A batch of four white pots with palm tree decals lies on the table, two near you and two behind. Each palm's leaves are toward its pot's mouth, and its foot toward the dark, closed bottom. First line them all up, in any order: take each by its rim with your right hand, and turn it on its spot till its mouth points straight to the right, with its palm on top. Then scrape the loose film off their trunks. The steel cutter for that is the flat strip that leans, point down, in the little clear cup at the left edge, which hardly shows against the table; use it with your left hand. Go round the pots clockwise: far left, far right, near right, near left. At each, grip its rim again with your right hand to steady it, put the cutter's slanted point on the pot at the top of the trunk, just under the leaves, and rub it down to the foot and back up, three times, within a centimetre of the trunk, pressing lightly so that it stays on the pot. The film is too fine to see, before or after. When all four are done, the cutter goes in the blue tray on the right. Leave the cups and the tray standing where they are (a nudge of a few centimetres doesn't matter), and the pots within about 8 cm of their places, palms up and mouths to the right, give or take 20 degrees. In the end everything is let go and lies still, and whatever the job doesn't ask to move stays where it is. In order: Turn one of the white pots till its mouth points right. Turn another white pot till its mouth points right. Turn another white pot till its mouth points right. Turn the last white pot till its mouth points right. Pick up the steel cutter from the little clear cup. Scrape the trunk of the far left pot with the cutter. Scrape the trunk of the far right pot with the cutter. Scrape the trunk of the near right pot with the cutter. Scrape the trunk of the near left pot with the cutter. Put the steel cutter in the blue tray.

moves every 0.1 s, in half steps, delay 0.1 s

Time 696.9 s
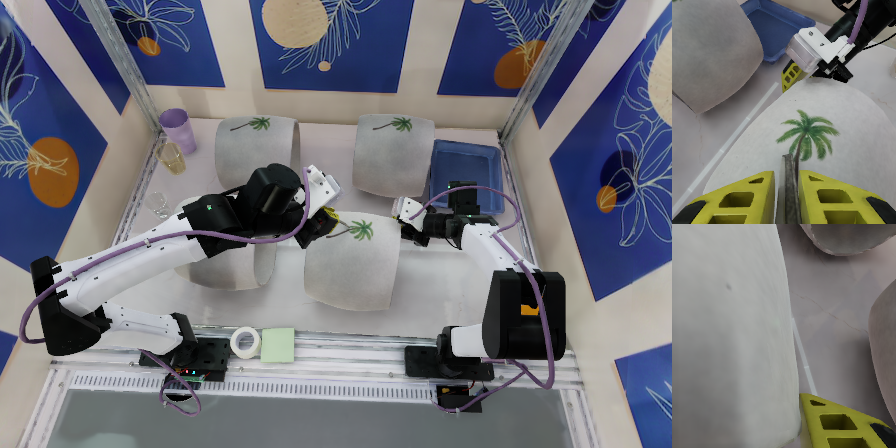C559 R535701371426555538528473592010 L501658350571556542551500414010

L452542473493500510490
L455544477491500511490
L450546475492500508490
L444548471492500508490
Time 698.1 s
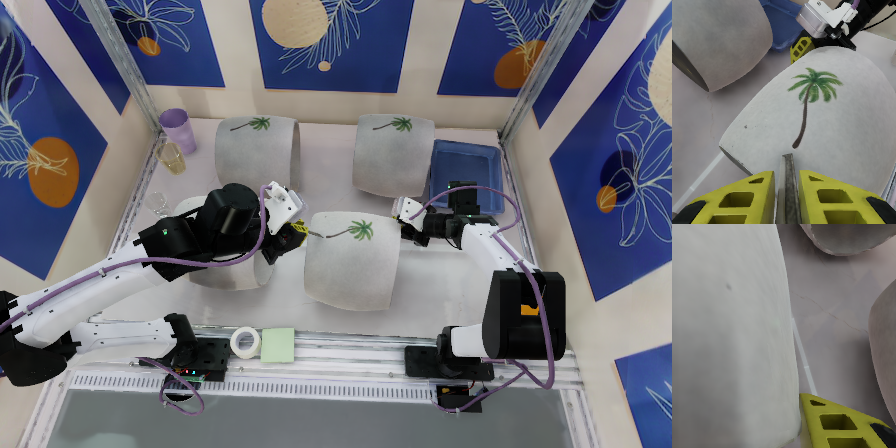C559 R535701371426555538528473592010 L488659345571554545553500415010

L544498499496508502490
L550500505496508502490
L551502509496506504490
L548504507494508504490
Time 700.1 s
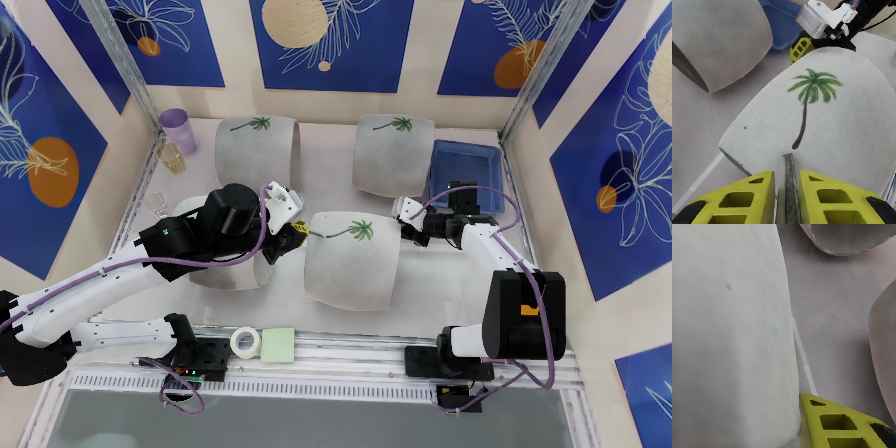C559 R535701371426555538528473592010 L486660344571554545554500416010

L534498492498510498490
L542496498496510500490
L546498497496510502490
L550498503496508502490
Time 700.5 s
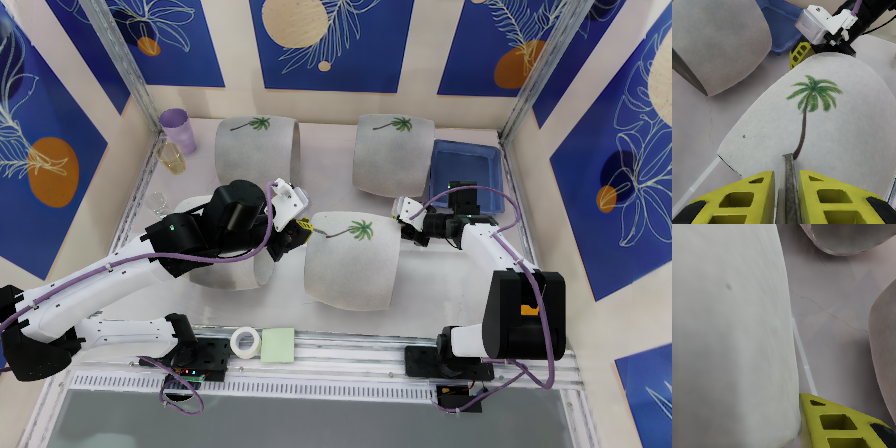C559 R535701371426555538528473592010 L492659346571554544553500415010

L550502507496508504490
L550504507494508504490
L550506505494508504490
L542508496494510504490
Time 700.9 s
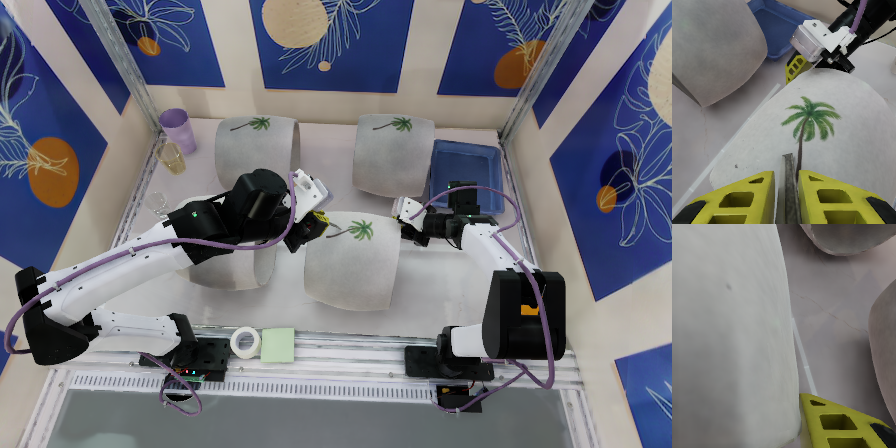C559 R535701371426555538528473592010 L499658350571556543552500415010

L533508490494510502490
L521504487496508500490
L513502487498506500490
L507486490500506496490
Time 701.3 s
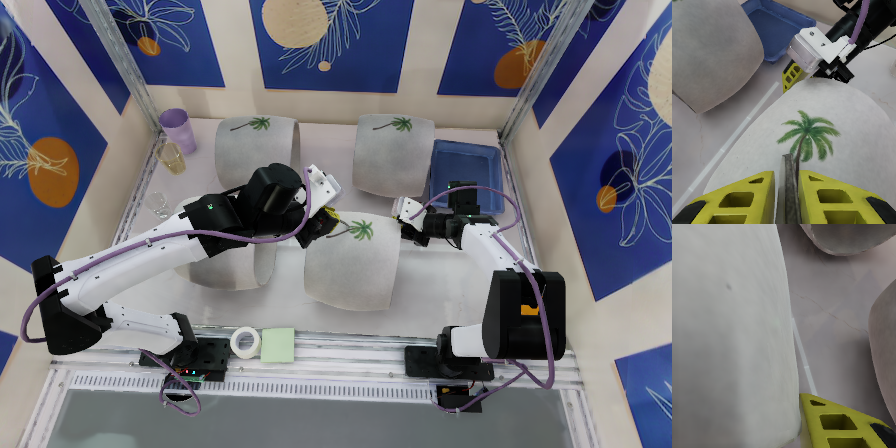C559 R535701371426555538528473592010 L502658350571557542551500414010

L504472494504504492490
R508498498500498500540 L502462492505504488490
R514494495500498500540 L500460492505504488490
R518488495502498500540 L499456490505504488490
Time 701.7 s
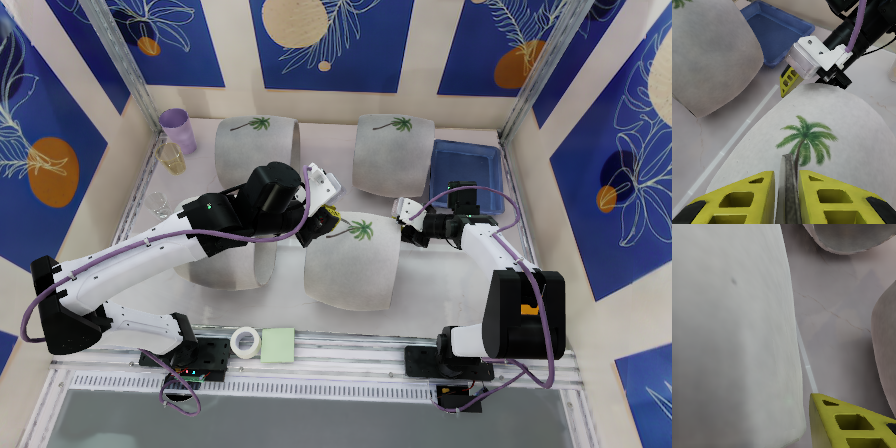C559 R536704369426558535526477594051 L502656351572555542551500414010

R520476501506500502517 L497450490505504486490
R518470505508500504510 L497448488507504486490
R516464507510500503500 L495454486505504486490
R515458509512498503500 L495456486505504486490
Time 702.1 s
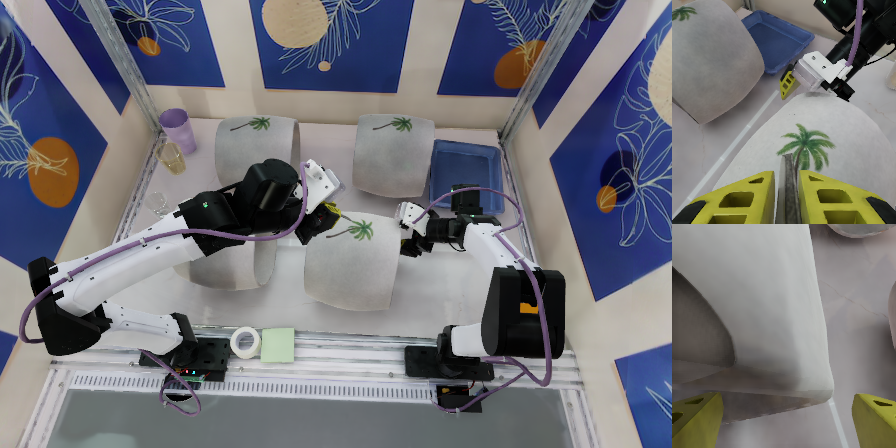C559 R539705367427559534527479594064 L502652350573552543551500414010

R513454511514498505500 L495456488505504488490
R511452515516498505500 L497458488505504488490
R507450520518498505500 L497462488505504488490
R503450522518498505500 L497472488503504490490
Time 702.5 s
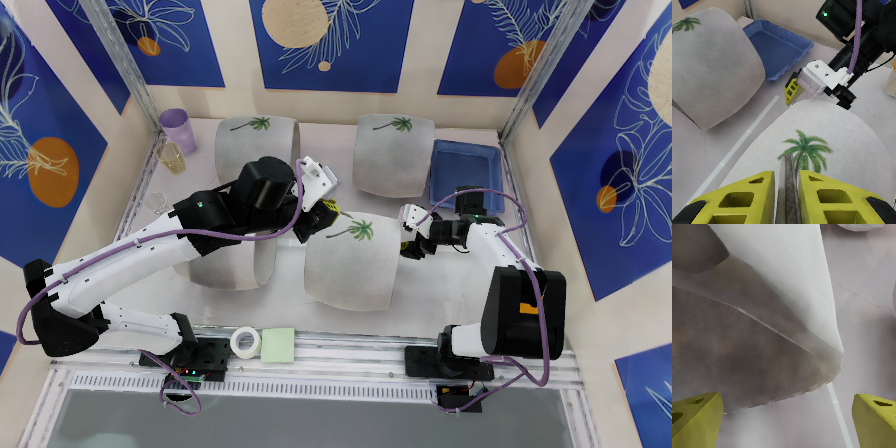C559 R540706366427560533527480594064 L502650350574551544551500414010

R501448524518498505500 L497474488504504492490
R503448524518500505500 L497476490504504492490
R503450526518500505500 L497476490504504492490
R501456520516500503500 L499478490502504492490
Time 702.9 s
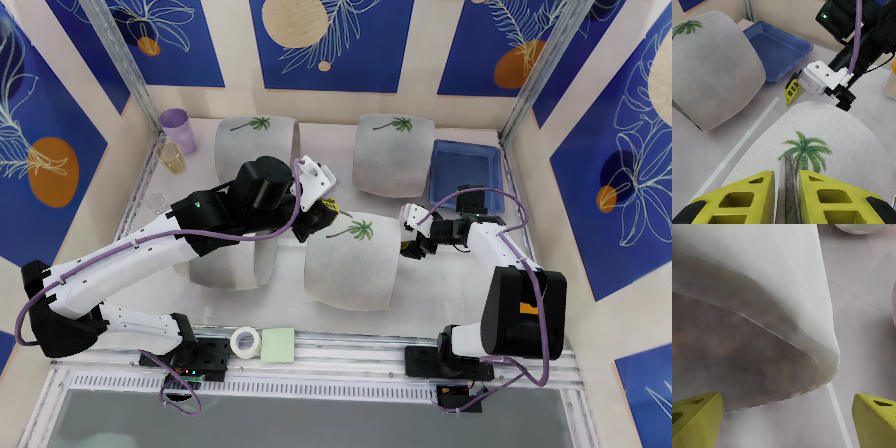C559 R540703367426558534527478594064 L501649350575549544551500414010

R501468514512500501500 L502486492502504494490
R500482508508500502500 L504494496
R500494504 L506498496
L506502496
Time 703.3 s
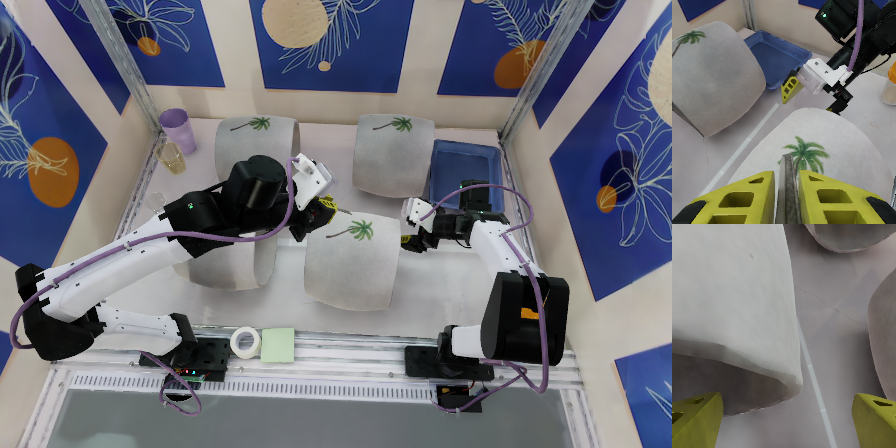C559 R540699369425556537527474593064 L501647350576547545551500414010

L504502498
L502504498
L502504498
L500504500
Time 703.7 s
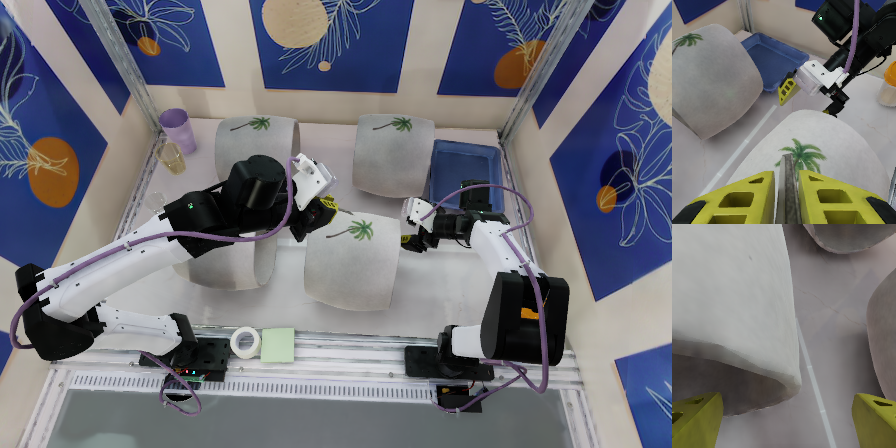C559 R540699369425555537527474593064 L501646349577547544550499413010

L500504500
L500504500
L500504500
R500504498 L500504500
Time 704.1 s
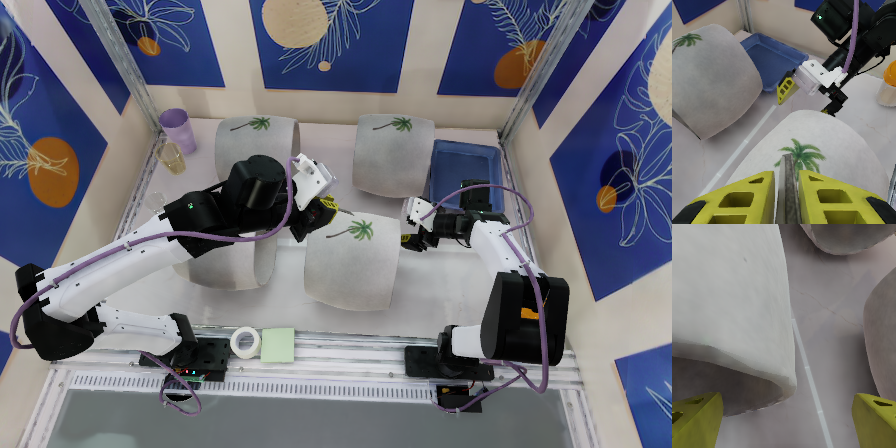C559 R540699369425555538526473593064 L501646349577547544550499413010

R500504498 L500504500
R500504498 L500504500
R500504498 L500504500
R500504498 L500504500
R500504498 L500504500
R500504498 L500504500
R500504498 L500504500
L500504500
L500504500
L500504500
L500504500
R508496498 L500504500
R518492495 L500504502
R538476494 L494488502
R554460491 L490474505500496502490
R539436512502496496500 L464466508500490502490
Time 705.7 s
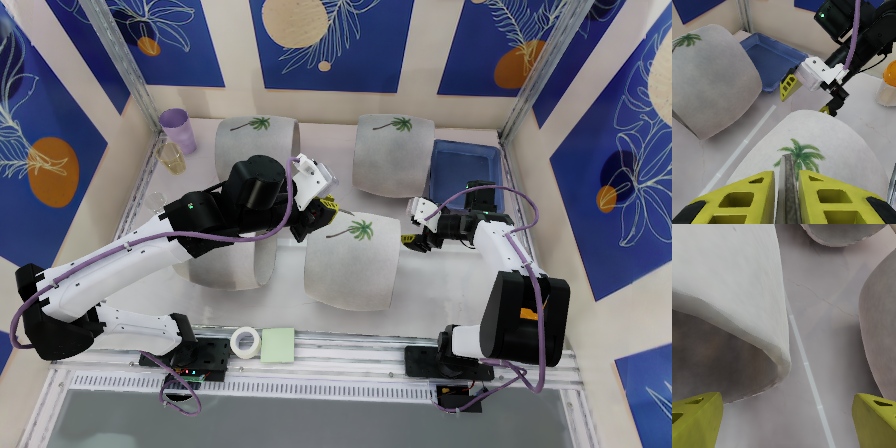C559 R546698370428556540530473592064 L501646349577547543550499413010

R514426529500492496500 L443462513500484502490
R492432539496490496500 L423470514498478502490
R468450538490492495500 L405474518498474502490
R450464535488494493500 L395474520500470500490
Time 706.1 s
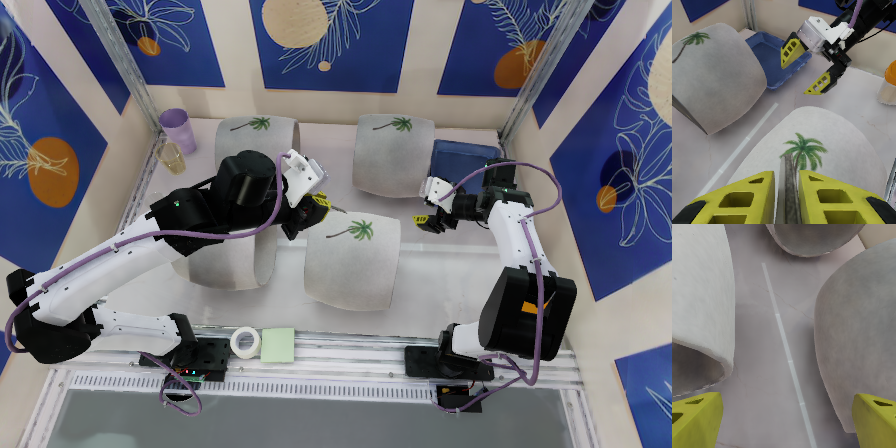C559 R548684378428555543527466590064 L495642349575547546553499415010

R438470536485498491500 L393482520498468500490
R434480534485502491500 L399496518496468502490
R432486532485506491500 L405510518494468506490
R428490530487508489500 L409522517492468508490
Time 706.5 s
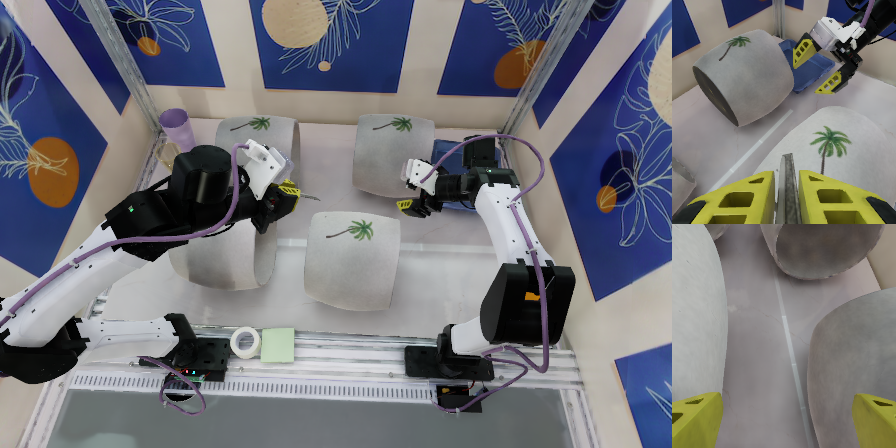C559 R533679380428560535521470593064 L480636351570543557563499423010

R454494531493508490500 L431528514492474508490
R454492535498510492500 L431528514492474506490
R446494535500510492500 L429524512492474506490
R428490538501508490500 L417522515492470506490
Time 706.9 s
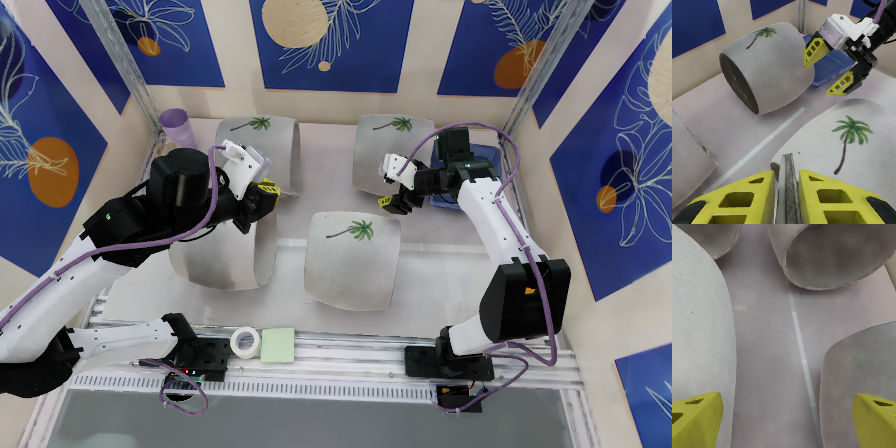C559 R526678381430563534521472594064 L472638352565545561569499428010

R442488533504506492500 L432518510494476504490
R444488537506508494500 L434520508494476504490
R440490540506510494500 L432524506492474506490
R424490540506510492500 L422526508492472506490
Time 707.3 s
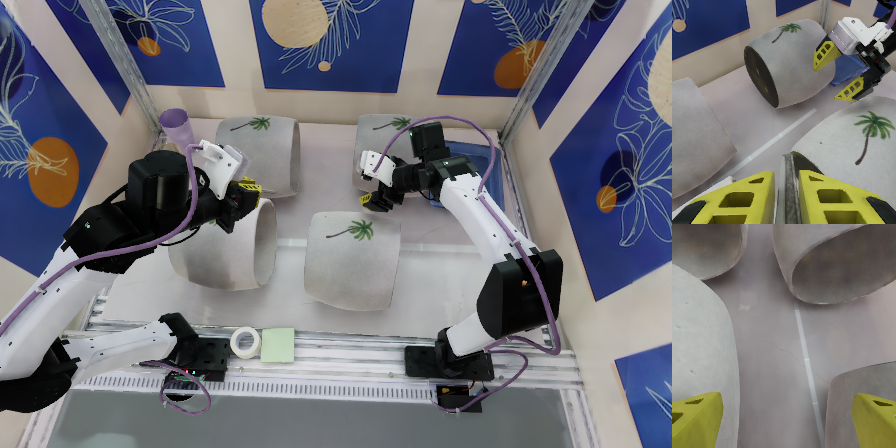C559 R515677382431565533520473594064 L464637353559544567575499434010

R438490536506506494500 L436524506494476504490
R442486537508510494500 L438524504494476504490
R438484542508512494500 L440524501492478504490
R422482545510512493500 L430524506492472506490
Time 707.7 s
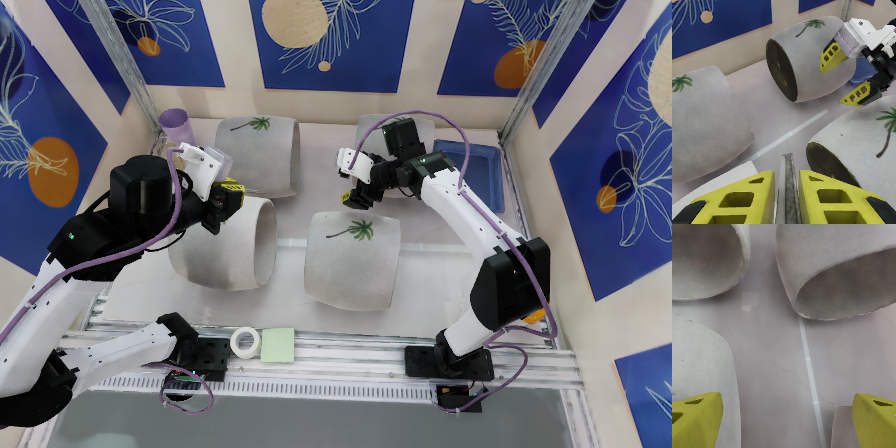C559 R502676384433566533519472594064 L455638353552544573582499442010

R434486538510508495500 L442524503492478504490
R438488538510510495500 L448524499492480504490
R434488540510512495500 L444526499492478504490
R418484543510512495500 L440526497492478504490
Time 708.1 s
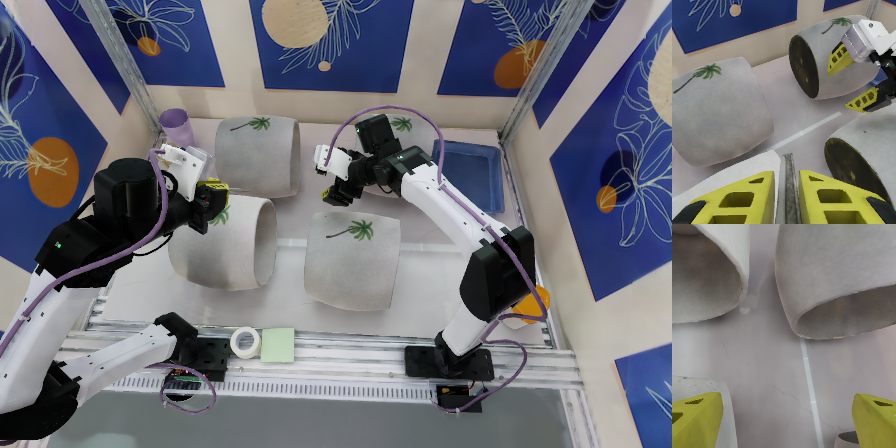C559 R491674385434567534519471594064 L447638354545545578587499450010

R434488534510510497500 L452526497492482504490
R435496528510510497500 L450524495492482504490
R433504526510512495500 L448526493492480504490
R416504529512512497500 L435528492492476504490
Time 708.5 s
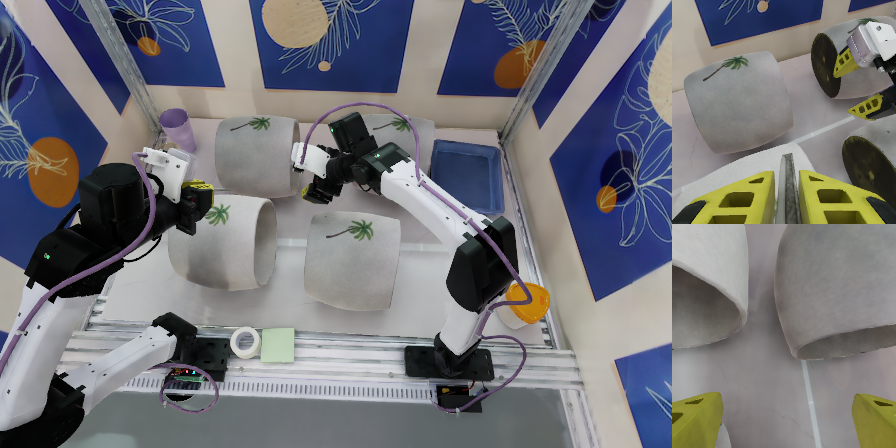C559 R480675385436568535519470593064 L439639354536544582592499460010

R429502524512510497500 L455528491492484504490
R447522513514510499500 L453528491490484505490
R462538508514510499500 L451526489490482505490
R464552504516508497500 L443530491490478505490
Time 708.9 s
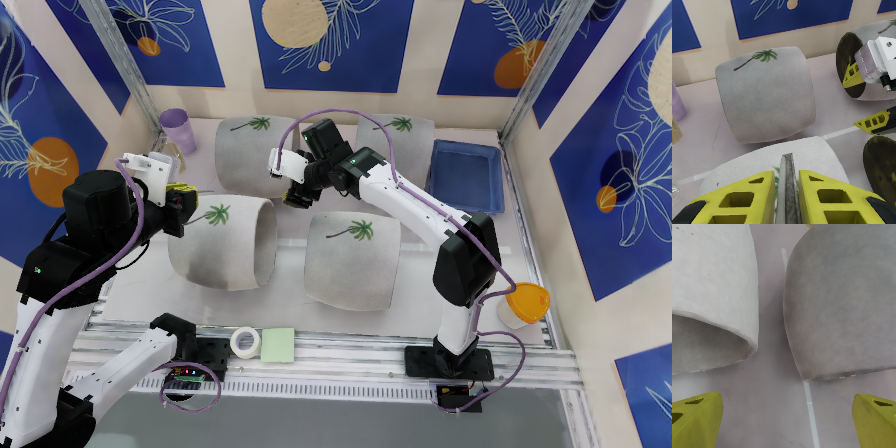C559 R472678383436568537519468593064 L432639354528544585595500469010

R470542502514506497500 L457528488490484505490
R471528510514506501500 L473532490488490505490
R473522518514506503500 L484534493486496503490
R479528519512508501500 L486536497484496503490
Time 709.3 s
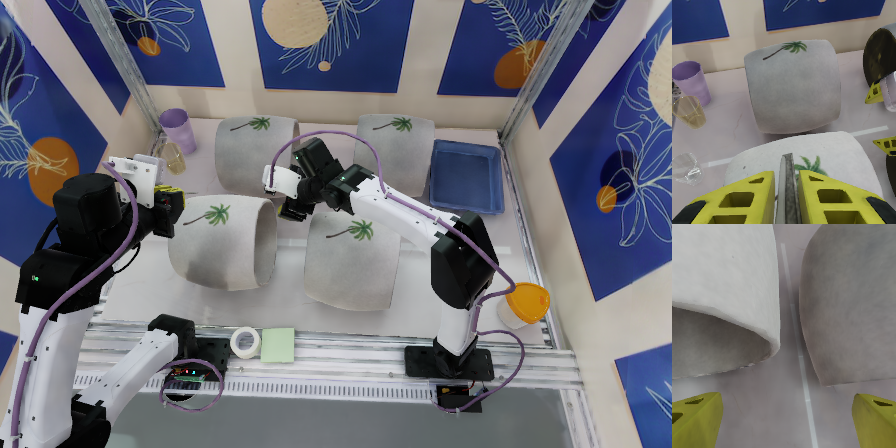C559 R469686380437568537518466592064 L427641353521546586597501476010

R479530517512506499500 L486536497484496503490
R479528515510506499500 L492534496486498503490
R481528517510504499500 L494534498486498503490
R481530517508506500500 L492534500486496503490
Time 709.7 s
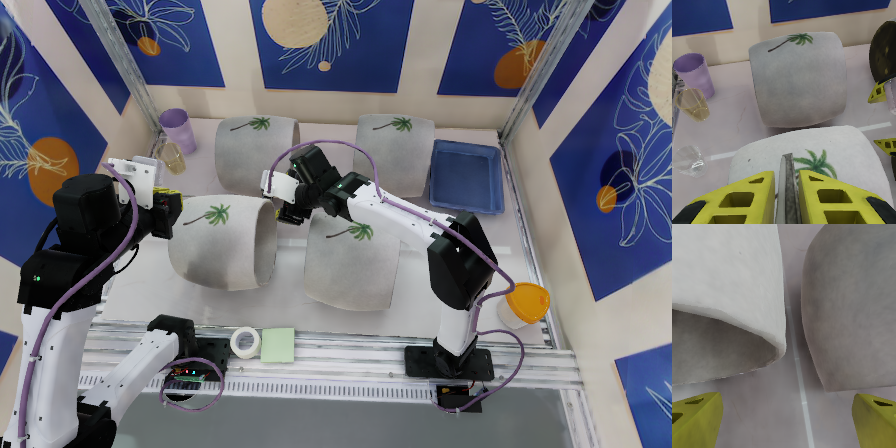C559 R468688379437567539518464592064 L426643353519548586598501478010

R483534517508506498500 L492530500486496503490
R483534515506504498500 L490530501486496503490
R485532515506504498500 L490530501486496503490
R487526517506504498500 L490528501486496503490
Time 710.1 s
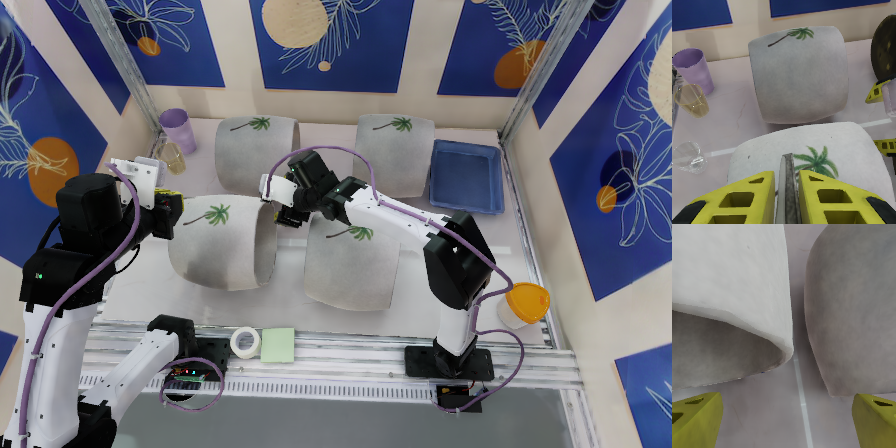C559 R467691379437567539518464592064 L425644353518550585598501479010

R487522517506504498500 L492526498488496501490
R489518515506504498500 L494524498488498501490
R489518515506504498500 L494522498490498501490
R489518515506504498500 L494522498490498501490
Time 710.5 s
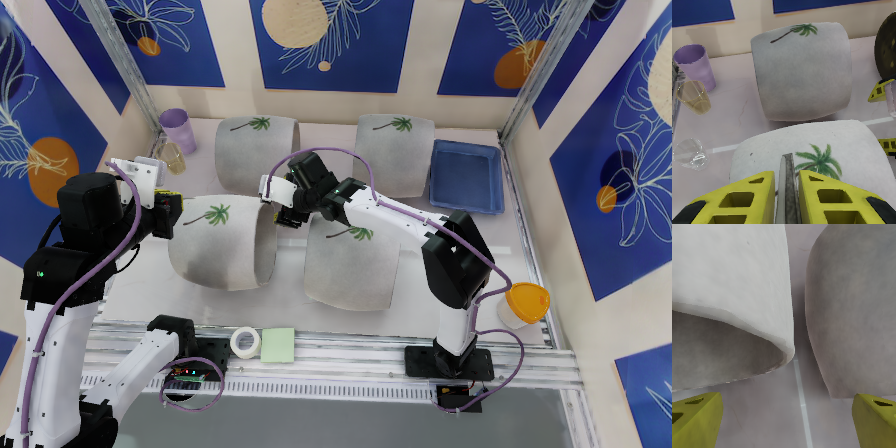C559 R466691379436566539519464591064 L425645353517551584598501480010

R491518515506504496500 L498520498492498500490
R493518512504504496500 L500516498494500500490
R497508510 L500508498
R498498508
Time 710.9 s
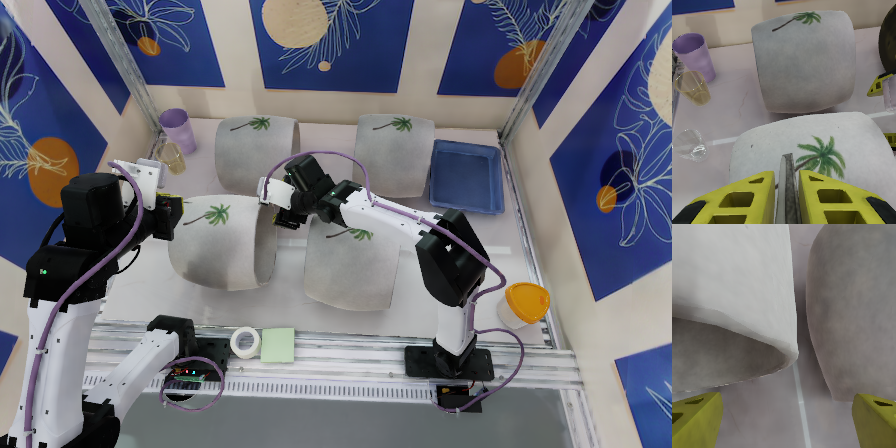C559 R466694380438568541519463591064 L425647353517554582598501480010

R498490506
R498492502
R498492500
R498492500
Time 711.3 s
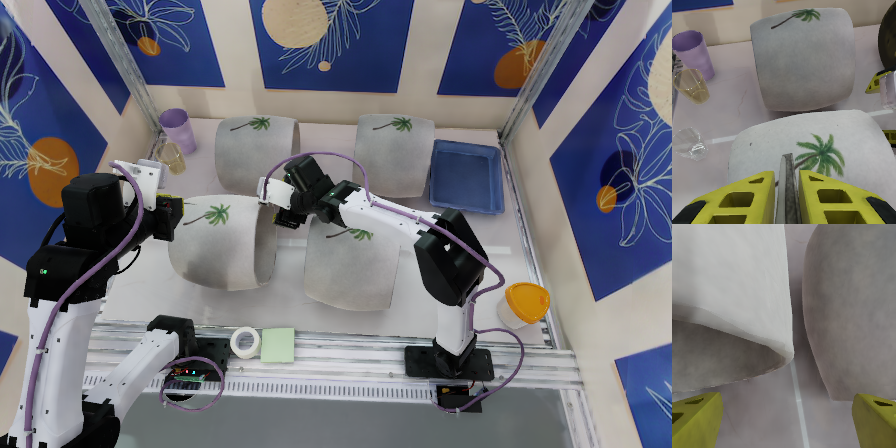C559 R466694381439567542520462590064 L425647353517554582598500480010

R498494500
R498494500
R498494500
R498494500
R498494500
R498494500
R498494500
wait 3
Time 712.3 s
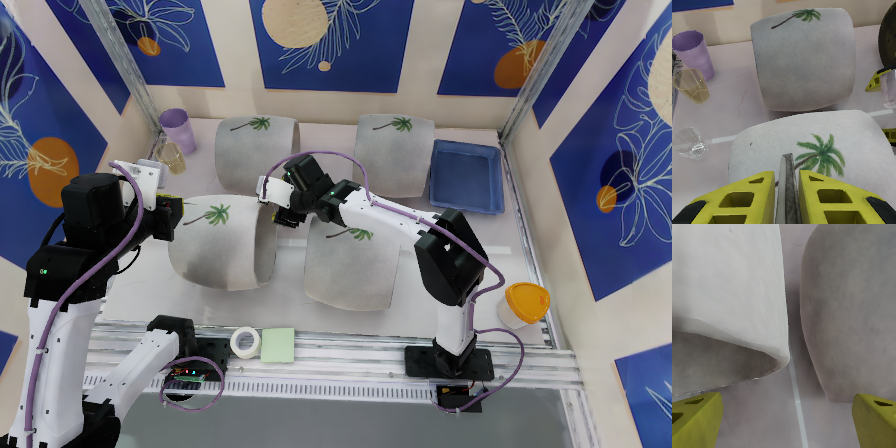C559 R465693381438567542520461590064 L425647353517554582598500480010

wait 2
R494506500 L510502505496504500490
R486512505 L523506511490510503490
R478518507 L525512511488510503490
R477526509 L520510505490508503490
R478528509 L510504497494504500490
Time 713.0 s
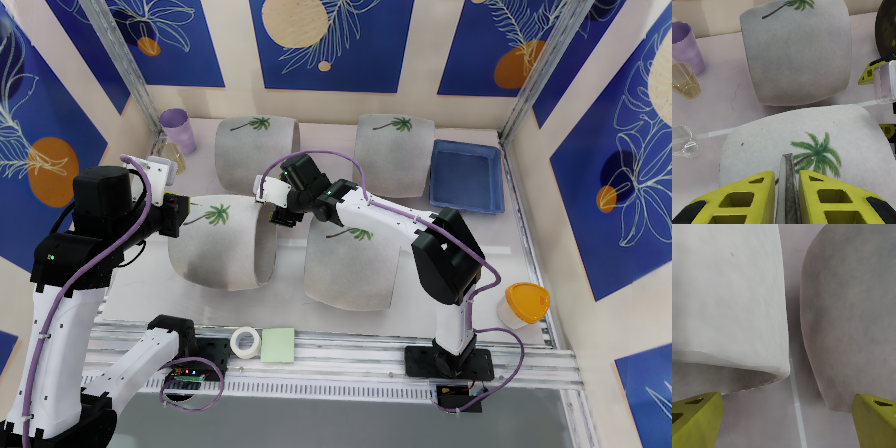C559 R462695382438567541518462591064 L428651356520560578597500476010

R483522511500502502500 L506498494496502500490
R485514513 L506500496
R485510513 L506498496
R483510513 L506494494
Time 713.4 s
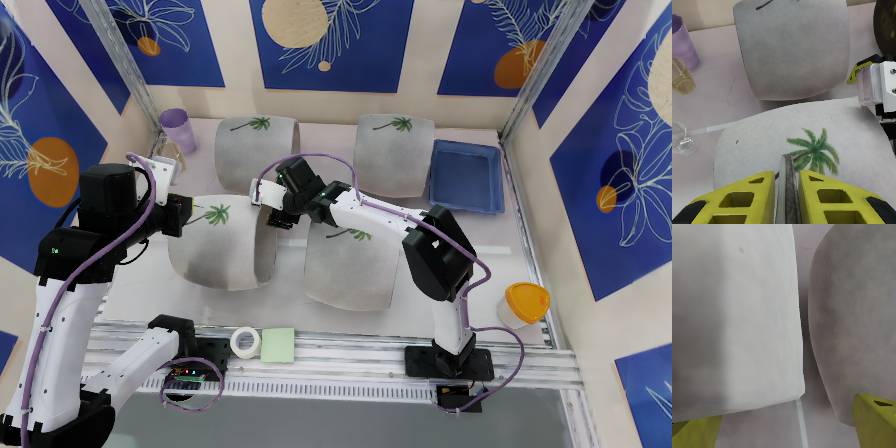C559 R460697382438567541518462591064 L428652356520561576597500475010

R481512513 L504494494
R487512511 L504494494
R493510510 L504494494
R496508508 L504494494
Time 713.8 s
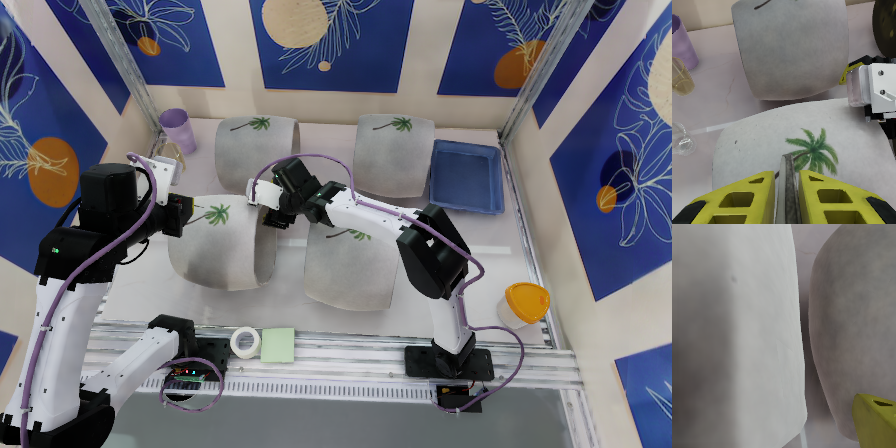C559 R458698383437567541518462591064 L428652356520561576597500475010

R496506508 L502492496
R496506508 L498492496
R496506508 L498492498
R498506506 L498496500
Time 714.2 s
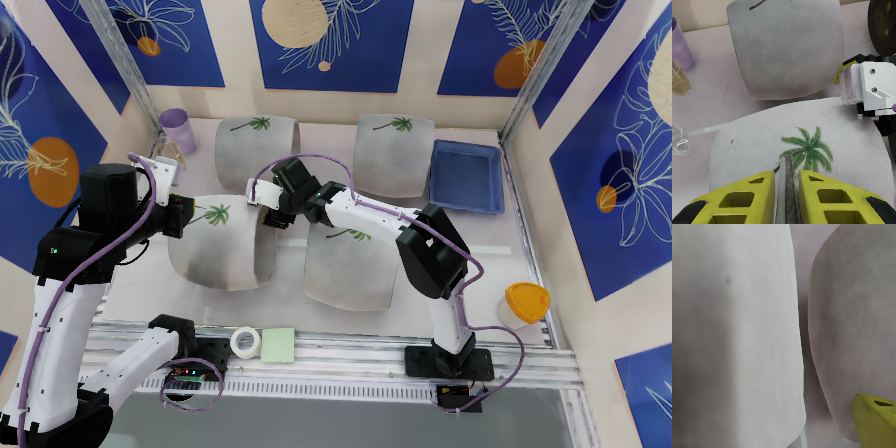C559 R458698383438566541519462590064 L429651355521561576596500474010

R500504504
hold
hold
hold
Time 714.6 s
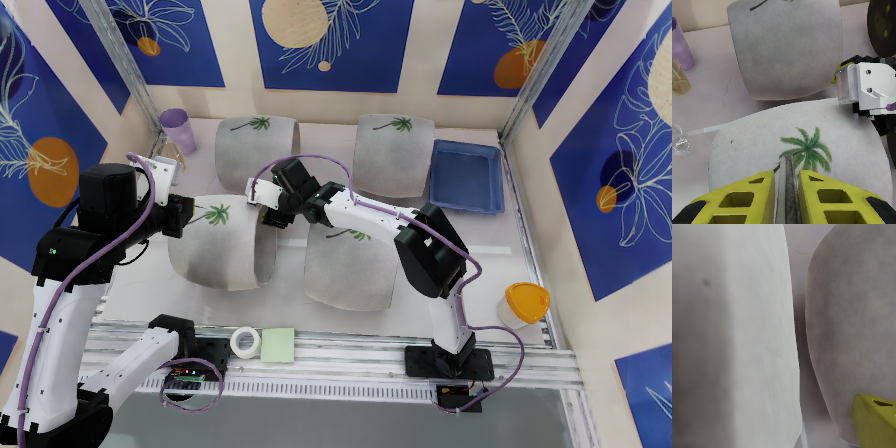C559 R458698384437566542520461590064 L429651355521561576597499474010

hold
hold
R502502498500500500460
R502504498500500500460
R502504498500500498460
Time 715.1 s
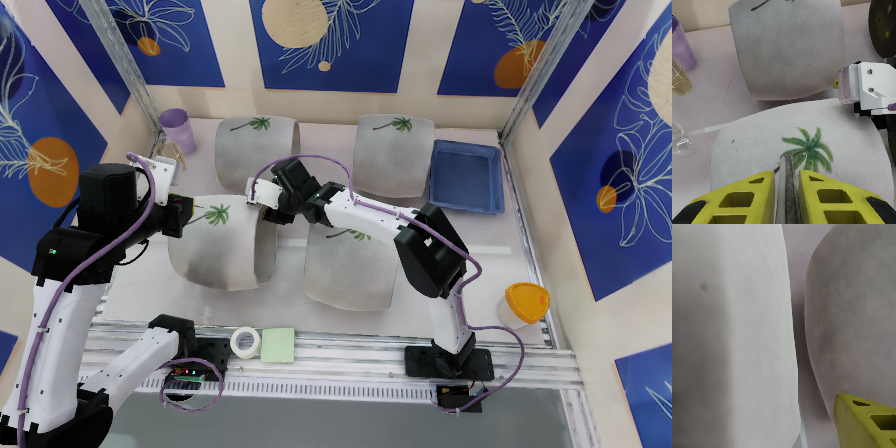C559 R458698384437565542520461590020 L429651355521561576597499474010

R502504498500500498475
R502504498498500498487
R504504500500500498491
R504504500500500498491
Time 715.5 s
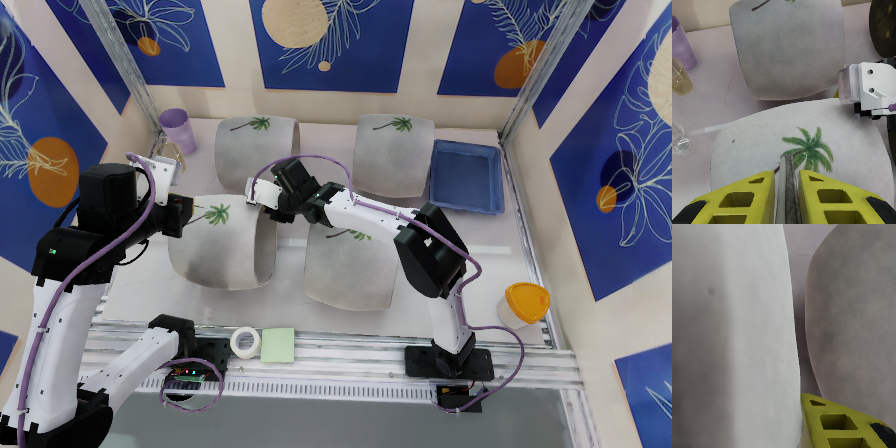C559 R457698384437565542520461590011 L429651355520562576597499474010

R504504500500500498491
R504506498
R504510496
R504508496
R504508496
R504508496
R504508496
R504508496
R504508496
R504508496
R504508496
R504508496 L500506502498502502490
R504508496 L500512502496502502490
R504508496 L500512502
R504508496 L500516502494500502490
R504508496 L500522502494500502490
R504508496 L500522500494500502490
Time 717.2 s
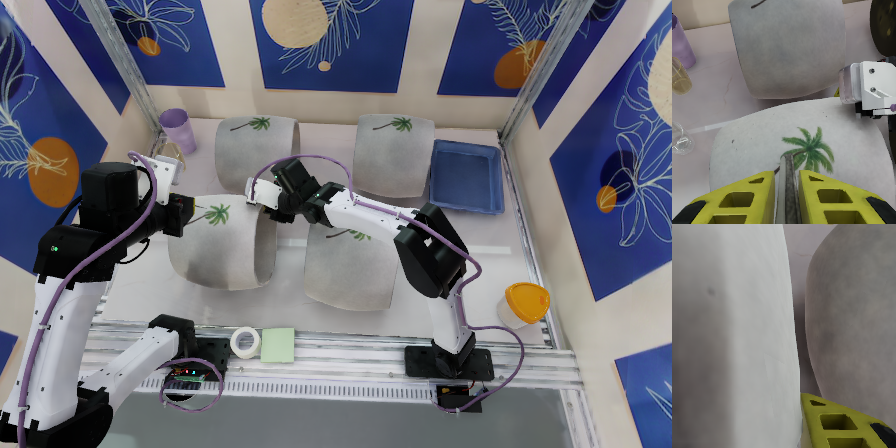C559 R457698384437565542520461590011 L429652356520562575597499474010

R504508496 L498526500492500502490
R504508496 L498532502490500503490
R504508496 L498532502490500503490
R504508496 L498534502490500503490
R504510496 L498536500490500503490
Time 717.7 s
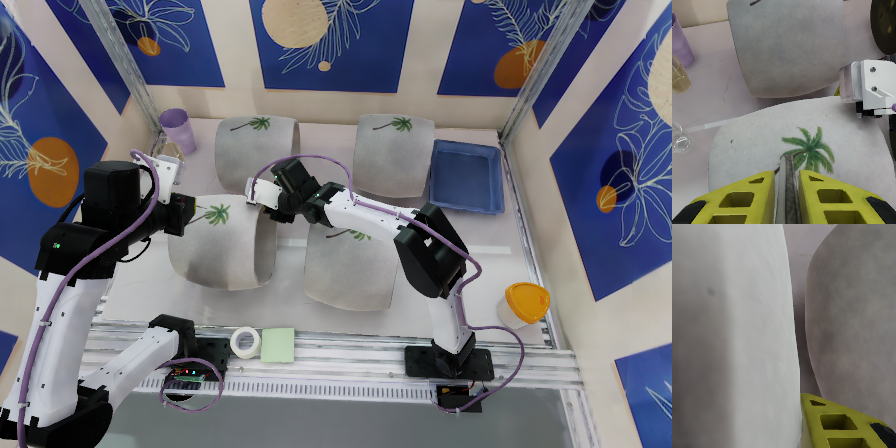C559 R457698384437565542520461590011 L429652356520563575597499474010

R504508496 L498538500488500503490
R504508496 L498540500488500503490
R504508496 L498540502488500503490
R504508496 L498542500488500503490
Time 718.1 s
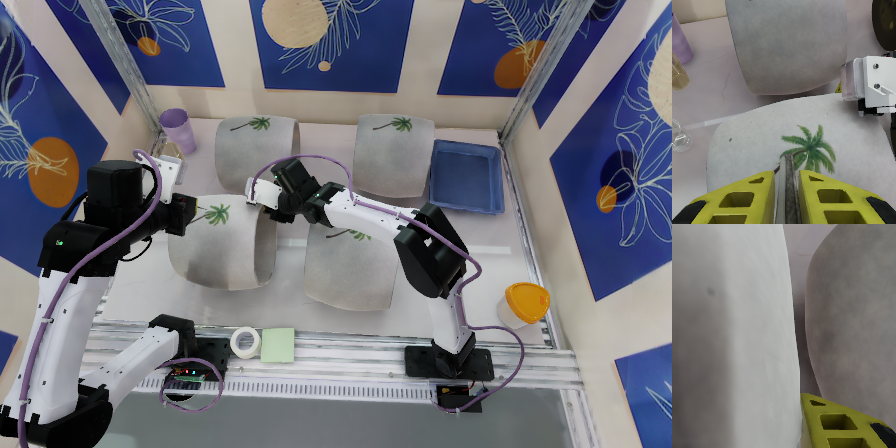C559 R457698384437565542520461590011 L429654356520565573597499474010

R504508496 L498540500488500503490
R504508496 L498540500488500503490
R504508496 L498540502488500503490
R504508496 L498540502486500503490
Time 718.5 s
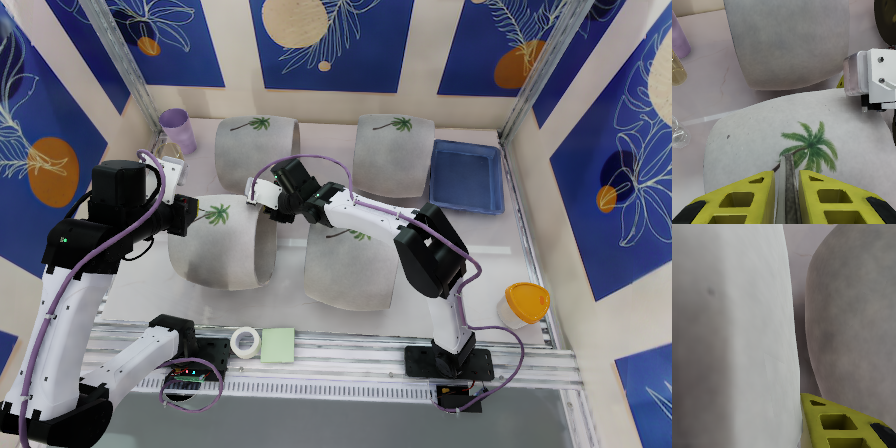C559 R457698384437565542520461590011 L429656357520567572597499474010

R504508496 L498540502486500503490
R504508496 L498540500488500503490
R504508496 L498540498488500503490
R504508496 L498544498486500503490
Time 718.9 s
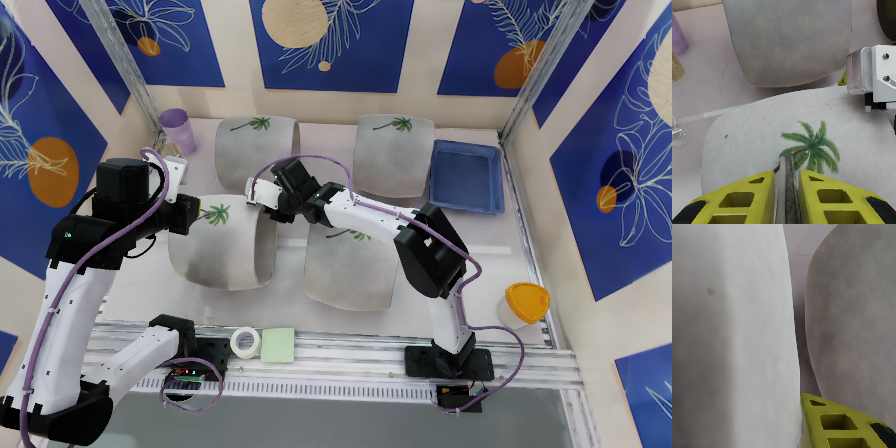C559 R457698384437565542520462590011 L429657358519568571597499474010

R504508496 L500500500500500500490
R504508496
R504508496
R504508496
R504508496 L500512494496500500490
R504508496 L497524486492500502490
R504508496 L497534480488500503490
R504508498 L497544474484502503490
R504508496 L480544469486494505490
R504508496 L466544460490488505490
R504508496 L461546456490486505490
R504508496 L460548458488484503490
R504508498 L462548464490484503490
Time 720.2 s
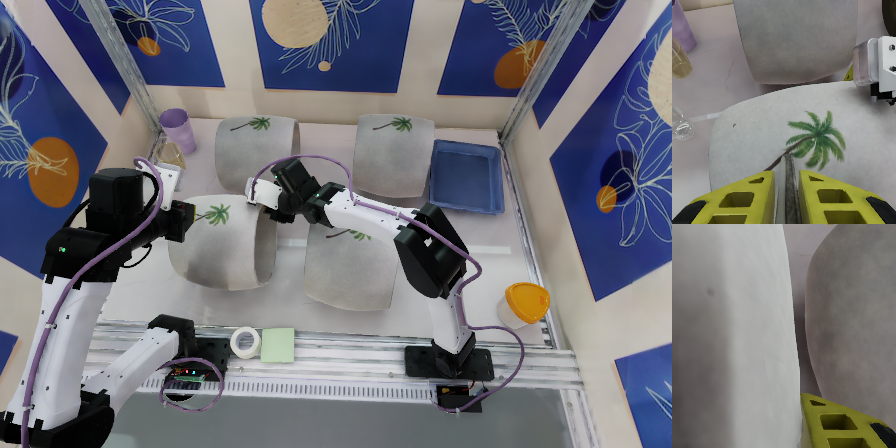C559 R457698384437565542520461590011 L426657353516566573598500478010

R504508496 L462546470492482502490
R504508496 L458548474492480502490
R504508496 L453548479492476500490
R504508496 L455548487488476501490
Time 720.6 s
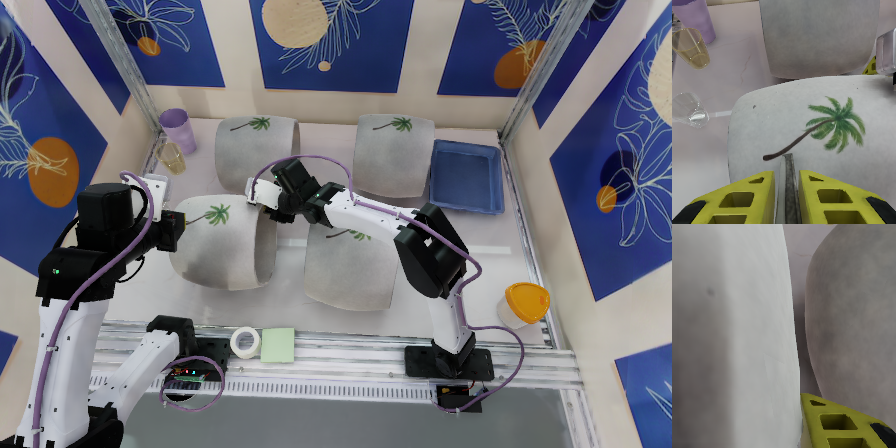C559 R457698384437565542520461590011 L420659350509564576599500489010

R502508496 L463546492488480501490
R504508498 L502534492492502496490
R504508498 L531526488496516494490
R504508496 L544508497496524494490
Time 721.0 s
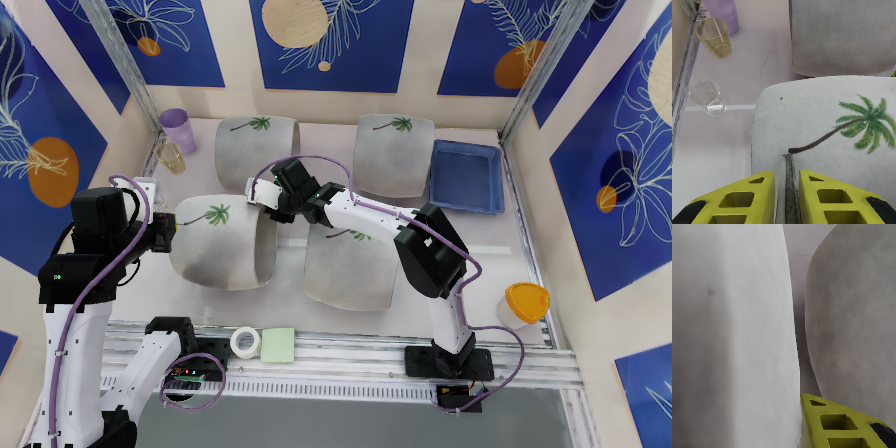C559 R457698384437565542520462590011 L417660350504564577600500495010

R504508496 L549492509498526496490
R502508496 L547492519494524496490
R502508496 L550492525490524497490
R504508496 L547496523490522497490
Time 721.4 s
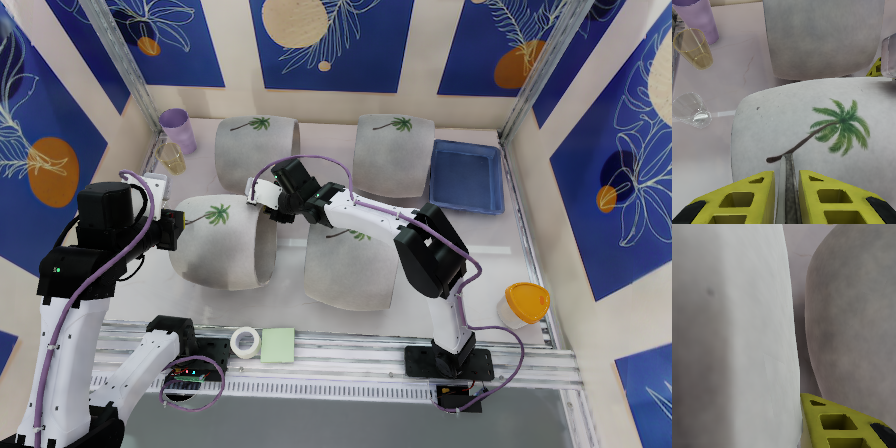C559 R457698384437565542520462590011 L423658353513565575598501483010

R504508496 L547498521490522497490
R504508496 L541502512490518497490
R502508496 L536502506492516496490
R502508496 L503520486492502498490
